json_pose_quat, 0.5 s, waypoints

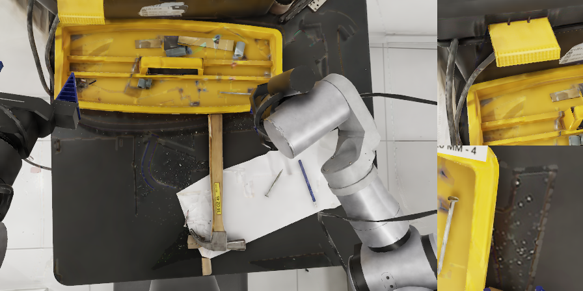R 405 -163 90, 14 0 -99, -95 -29 -13, 29. L 444 214 286, 82 -13 -56, -14 -99 2, 103. Camera 302 4 847, 6 -11 -99, 0 -99 11
{"right": {"position": [0.405, -0.163, 0.090], "rotation": [0.043, -0.800, 0.596, -0.054], "gripper": 0.029}, "left": {"position": [0.444, 0.214, 0.286], "rotation": [0.043, 0.882, -0.057, 0.465], "gripper": 0.103}}

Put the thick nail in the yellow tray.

{"right": {"position": [0.281, -0.205, 0.091], "rotation": [-0.008, -0.937, 0.341, -0.070], "gripper": 0.030}}
